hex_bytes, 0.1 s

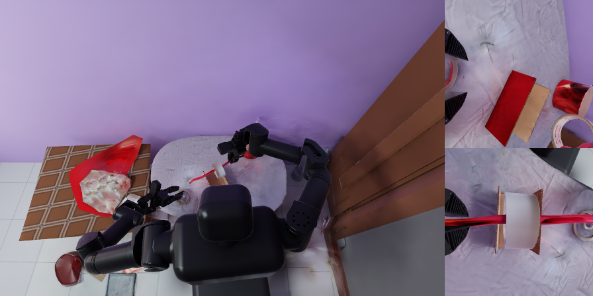R 29 1220 555, -24 96 -14, -49 1 87, 10. L -264 1354 426, 67 55 50, 70 -25 -66, 38. Camera 1440, -1 89 46, 100 2 0

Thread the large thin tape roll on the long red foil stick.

800800800800800800FFF7AC7B37D080478C89CB2A
